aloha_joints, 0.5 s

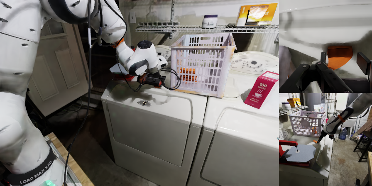R joints -10 28 12 -117 21 176 -34, 712 8 17, 49 12 -86, -24 97 0, 59. Camera 44 -455 449, 62 58 -52, 67 -75 -4
[-0.170, 0.497, 0.207, -2.046, 0.358, 3.064, -0.589, 0.66]

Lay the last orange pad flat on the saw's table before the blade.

[-0.170, 0.523, 0.208, -2.021, 0.358, 3.072, -0.591, 0.67]
